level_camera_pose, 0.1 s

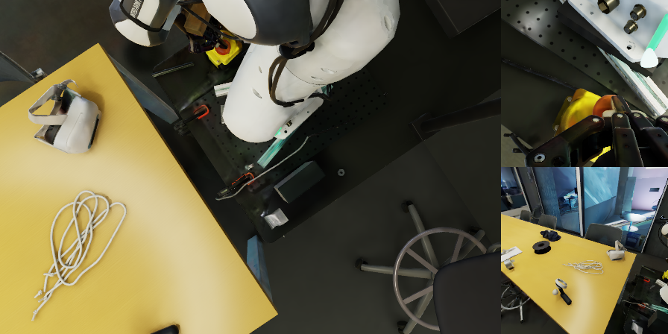R -67 862 320, 52 82 -22, -38 -1 -93, 0. Camera 997, 0 100 2, 100 0 0
R483716330552582478462499407000

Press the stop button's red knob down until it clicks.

R484719331553582477461500408000
